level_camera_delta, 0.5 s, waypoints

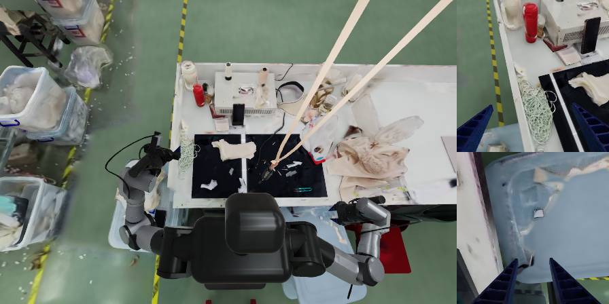R 598 1203 53, -12 99 0, 5 1 -100, 42. L -278 935 371, 20 59 78, 97 -1 -24, 103. Camera 1215, 1 94 34, 100 -1 0

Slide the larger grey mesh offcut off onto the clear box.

R455475557500485502501
